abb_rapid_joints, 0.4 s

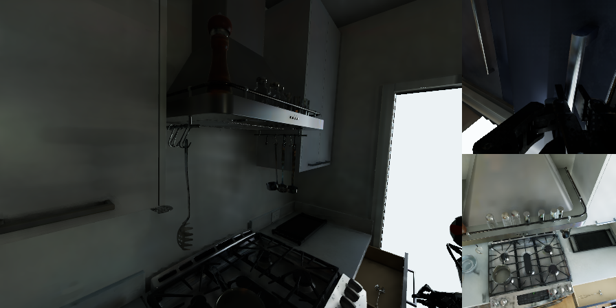R joints -76 38 1 -113 84 127 -65, 321 -553 -80, 83 1 -56, 55 18 82, 17. Camera -15 687 691, 89 -46 -8, -45 -89 3
MoveAbsJ [-75.6,37.8,1.3,-112.6,83.8,126.5,-64.6], vmax, fine, tool0;
g_MoveTo 17.3;

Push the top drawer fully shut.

MoveAbsJ [-75.1,37.8,1.9,-112.6,84.5,127.1,-64.6], vmax, fine, tool0;
g_MoveTo 0.2;
